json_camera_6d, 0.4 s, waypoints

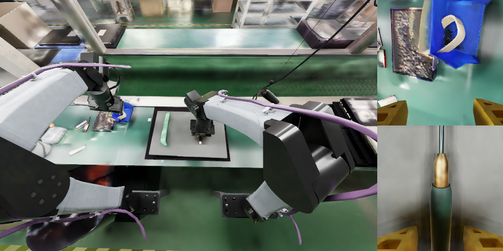R 59 42 566, 2 44 90, 100 4 -4, 31. L -339 -71 501, -38 23 90, 92 11 37, 50. Camera 561, -2 -46 -89
{"right": {"position": [0.059, 0.042, 0.566], "rotation": [0.055, -0.896, 0.440, 0.998, 0.041, -0.040], "gripper": 0.031}, "left": {"position": [-0.339, -0.071, 0.501], "rotation": [0.014, -0.967, 0.253, 0.924, 0.109, 0.367], "gripper": 0.050}}

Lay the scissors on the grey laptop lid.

{"right": {"position": [0.064, 0.031, 0.537], "rotation": [0.083, -0.920, 0.383, 0.996, 0.085, -0.011], "gripper": 0.031}, "left": {"position": [-0.339, -0.071, 0.501], "rotation": [0.014, -0.967, 0.253, 0.924, 0.109, 0.367], "gripper": 0.050}}
